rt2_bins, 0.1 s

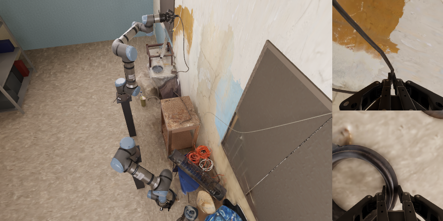R 208 -652 24, -1 0 -100, -50 -87 0, 34. L 631 579 1478, 100 -5 4, -2 41 91, 8. Camera 125 -1174 2312, 14 62 -77, 97 -22 0

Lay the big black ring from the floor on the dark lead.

0 125 128 132 128 128 128 255 128 128 128 128 128 128 254
